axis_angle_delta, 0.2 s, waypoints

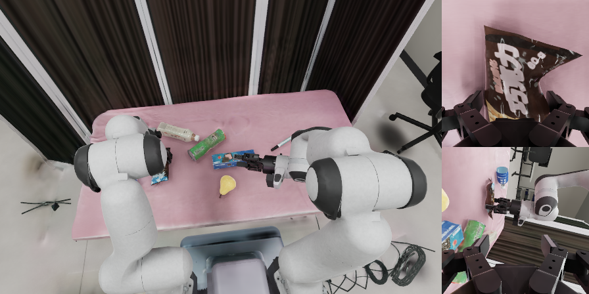R 409 -52 210, 32 93 -16, -14 21 97, 70. L 543 313 15, -1 -14 -99, -3 -99 14, 85. Camera -140 29 1135, 56 -1 -83, -7 -100 -3

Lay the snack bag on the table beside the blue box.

right position: 0.0 0.0 0.0; rotation: -0.64 0.67 0.38 0.6; gripper: 7.0
left position: -0.2 0.0 -0.1; rotation: -0.13 -0.11 -0.99 0.2
